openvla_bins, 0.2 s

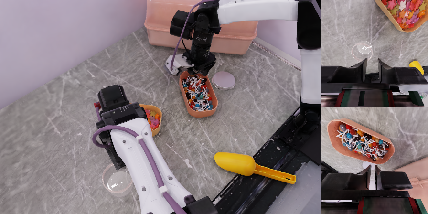R 143 -118 891, -5 62 78, -57 -66 49, 14. L -82 137 681, -16 33 93, 85 -44 30, 37. Camera 742, 0 -58 -81

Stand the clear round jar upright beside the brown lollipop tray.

129 132 133 128 128 126 38 128 134 137 127 128 128 107
